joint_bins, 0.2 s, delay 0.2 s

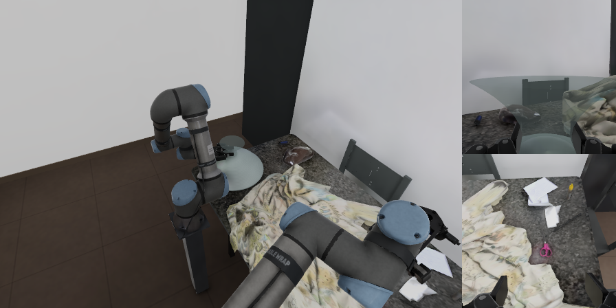R joints -73 -53 -111 -77 82 15, 372 -367 440, 50 1 -86, 0 -100 -1, 88. L joints -1 -117 -124 -129 28 188, 373 548 137, 88 -47 7, -47 -88 0, 59. Camera -170 -464 1075, 36 68 -64, 89 -46 0

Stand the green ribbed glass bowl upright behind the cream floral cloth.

128 128 128 128 128 128 255 127 147 133 110 127 122 54
